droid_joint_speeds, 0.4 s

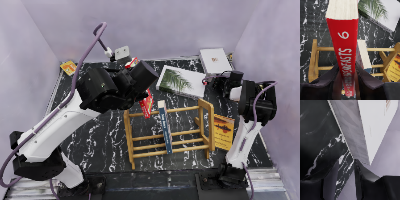R joints -16 124 66 28 -15 -83, 539 -446 33, 87 2 -49, 48 -25 84, 24. L joints -62 94 119 -79 -42 -62, 243 39 356, 80 -8 -59, 11 -96 27, 17. Camera -119 4 830, 56 -1 -83, -4 -100 -2

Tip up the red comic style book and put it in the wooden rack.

[0.00, 0.00, 0.01, 0.00, 0.00, 0.00, 0.75, 0.00, 0.00, -0.01, -0.02, 0.00, 0.00, 0.97]
